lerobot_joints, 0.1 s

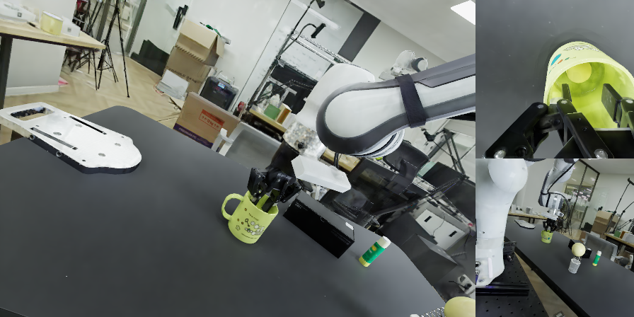R joints 13 40 26 -106 -26 141 19, 508 389 79, 1 0 -100, -57 82 0, 36. Camera 12 474 343, 93 3 -36, 21 -85 48
{"j1.pos": 12.8, "j2.pos": 39.6, "j3.pos": 26.1, "j4.pos": -105.9, "j5.pos": -25.9, "j6.pos": 141.0, "j7.pos": 19.4, "grip.pos": 42}

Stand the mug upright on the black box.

{"j1.pos": 9.9, "j2.pos": 34.5, "j3.pos": 29.4, "j4.pos": -106.7, "j5.pos": -22.8, "j6.pos": 136.5, "j7.pos": 17.1, "grip.pos": 42}
